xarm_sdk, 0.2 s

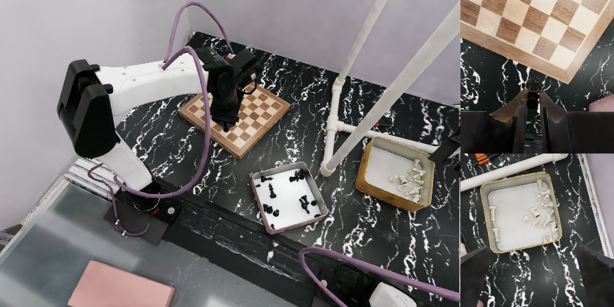R 292 -352 268, 79 -19 -58, -22 -98 2, 92. L 273 178 127, 39 8 -92, 15 -99 -2, 12. Camera -120 -10 712, 45 20 -87, 42 -91 1
right.set_servo_cartesian([291.6, -352.0, 267.5, 177.8, -54.4, -10.8])
right.set_gripper_position(846)
left.set_servo_cartesian([273.4, 177.9, 127.3, -178.7, -23.3, 7.9])
left.set_gripper_position(110)

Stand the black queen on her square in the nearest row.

right.set_servo_cartesian([291.6, -352.0, 267.7, 177.8, -54.4, -10.7])
left.set_servo_cartesian([299.2, 205.7, 134.0, -181.7, -24.8, 4.8])
left.set_gripper_position(40)
